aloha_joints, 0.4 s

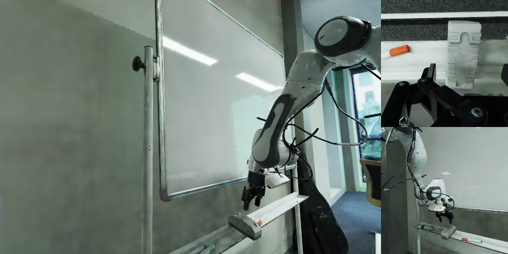R joints -14 18 4 -141 4 173 -11, 534 -93 125, 25 -2 -97, 7 100 -1, 88. Camera 127 676 394, 70 -71 10, -71 -71 -2
[-0.245, 0.316, 0.078, -2.460, 0.078, 3.025, -0.185, 1.00]

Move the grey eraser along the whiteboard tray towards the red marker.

[-0.311, 0.389, 0.140, -2.428, 0.108, 3.097, -0.228, 1.00]
